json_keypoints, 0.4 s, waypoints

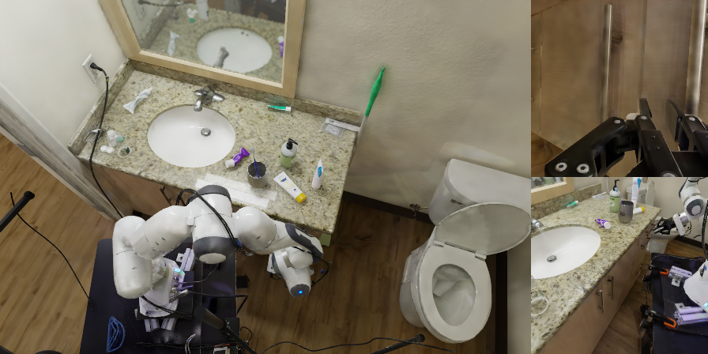R 534 158 -108, 0 77 -64, 20 62 75, 21. Camera 406 -275 1332, 2 45 -89, 100 -4 0
{"arm": {"points": [533.3, 65.3, -31.5, 529.5, 144.8, -123.7, 537.8, 170.7, -92.4]}}

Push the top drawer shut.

{"arm": {"points": [542.4, 80.5, -36.2, 535.9, 160.2, -128.1, 545.4, 186.1, -96.8]}}
